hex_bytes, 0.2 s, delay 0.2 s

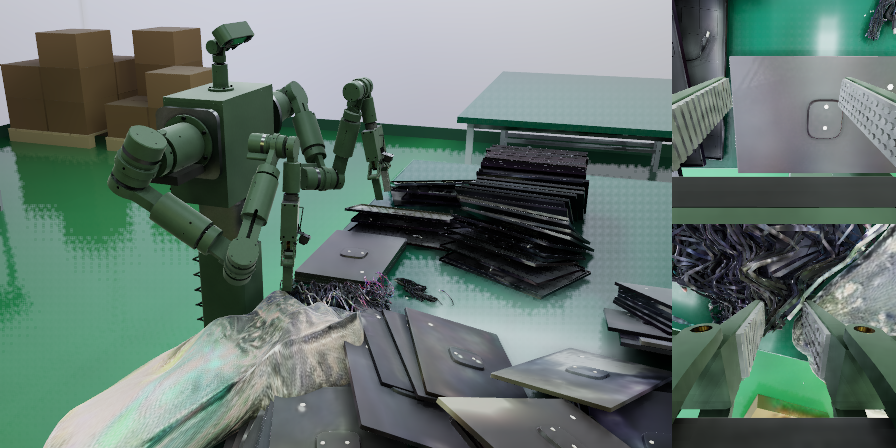R -123 738 1587, -5 99 -11, 0 -11 -99, 31. L 150 658 2065, 20 98 -7, -34 0 -94, 82. Camera 871, 0 34 94, 100 0 0

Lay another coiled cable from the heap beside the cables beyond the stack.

8047FD81F800800800A4B80080080080080080000A
